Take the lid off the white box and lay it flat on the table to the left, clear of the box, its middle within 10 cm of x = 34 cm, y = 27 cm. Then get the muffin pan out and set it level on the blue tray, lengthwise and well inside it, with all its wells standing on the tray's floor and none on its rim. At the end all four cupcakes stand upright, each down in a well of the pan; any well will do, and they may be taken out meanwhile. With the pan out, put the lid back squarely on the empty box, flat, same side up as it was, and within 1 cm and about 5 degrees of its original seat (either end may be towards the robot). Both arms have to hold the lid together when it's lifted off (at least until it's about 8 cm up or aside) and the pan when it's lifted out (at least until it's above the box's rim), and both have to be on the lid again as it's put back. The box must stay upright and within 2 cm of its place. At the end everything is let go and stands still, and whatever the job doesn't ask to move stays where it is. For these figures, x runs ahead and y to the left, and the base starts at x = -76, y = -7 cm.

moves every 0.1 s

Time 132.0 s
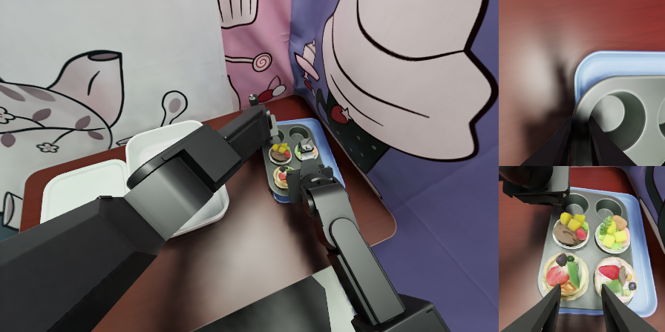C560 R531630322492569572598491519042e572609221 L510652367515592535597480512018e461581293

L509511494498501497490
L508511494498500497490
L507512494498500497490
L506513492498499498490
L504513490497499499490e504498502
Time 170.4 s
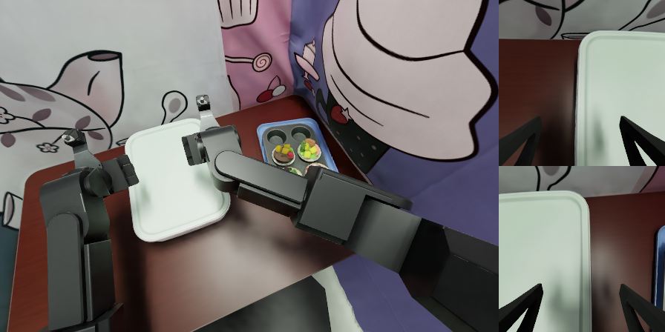C560 R473619336473579555594508534080e554589285 L418619316479576562593496536080e435608212

hold
hold
hold
hold
hold
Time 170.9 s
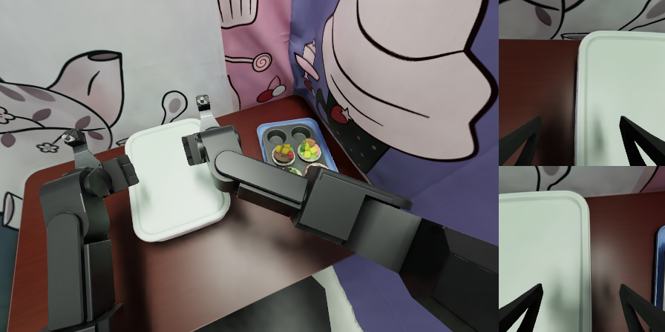C560 R473619336473579555594508534080e554589285 L418619316479576562593496536080e435608212

hold
hold
hold
hold
hold
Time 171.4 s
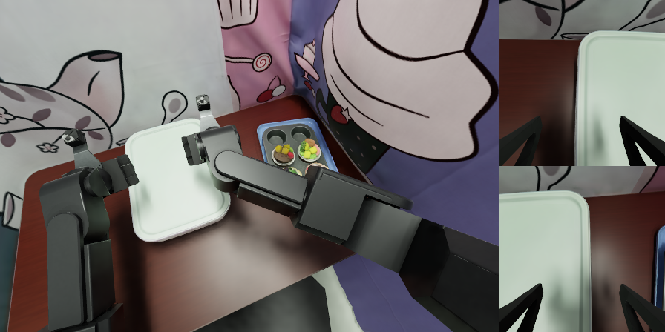C560 R473619336473579555594508534080e554589285 L418619316479576562593496536080e435608212

done
